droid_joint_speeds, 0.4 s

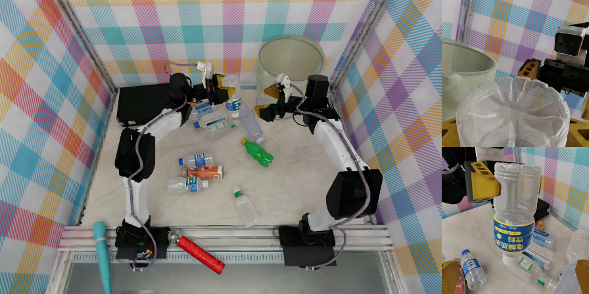R joints 4 88 75 -13 -59 -17, 402 -136 317, 42 88 -23, 89 -45 -10, 88. L joints -22 120 92 43 61 -30, 458 -31 328, 13 -98 13, -95 -8 30, 59. Camera -159 -1 970, 50 1 -87, 0 -100 -2

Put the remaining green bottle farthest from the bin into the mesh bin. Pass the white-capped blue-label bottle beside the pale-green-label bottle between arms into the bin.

[0.00, -0.01, -0.02, 0.03, 0.00, 0.02, 0.04, 0.00, 0.00, 0.00, 0.00, 0.00, 0.00, 0.62]
